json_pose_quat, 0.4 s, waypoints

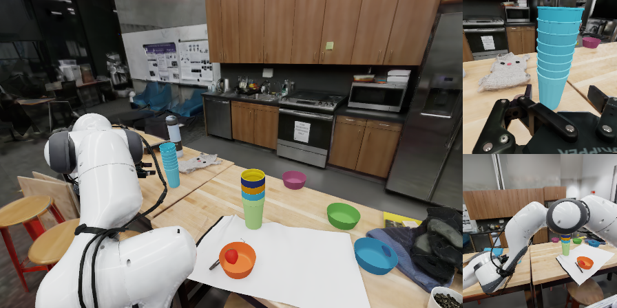R 484 540 132, 84 -48 -26, -50 -87 0, 88. Camera -122 -317 655, 76 49 -43, 52 -85 -5
{"arm": {"position": [0.484, 0.540, 0.132], "rotation": [0.158, 0.767, -0.204, 0.587], "gripper": 0.088}}

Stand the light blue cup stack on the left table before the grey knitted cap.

{"arm": {"position": [0.485, 0.537, 0.130], "rotation": [0.157, 0.768, -0.204, 0.587]}}
